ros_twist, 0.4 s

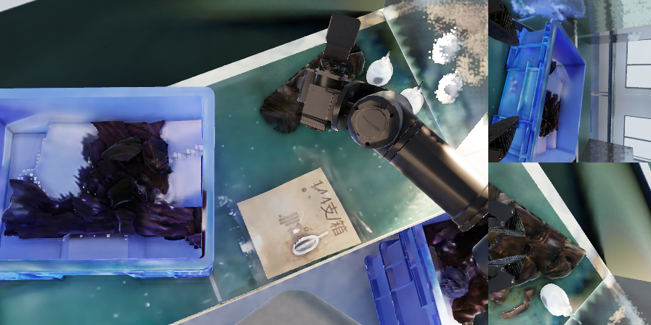R 559 -342 52, 44 -34 -83, -63 -78 -1, 26. L 259 232 190, 95 -12 -29, -12 -99 3, 92. Camera 134 2 1101, 30 -12 -95, -38 -93 0

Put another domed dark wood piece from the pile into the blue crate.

right_twist: {linear: {x: 0.024, y: -0.019, z: -0.068}, angular: {x: 0.00, y: -0.01, z: 0.00}}
right_gripper: {position: 0.013}
left_twist: {linear: {x: 0.000, y: 0.000, z: 0.000}, angular: {x: 0.00, y: 0.00, z: 0.00}}
left_gripper: {position: 0.092}
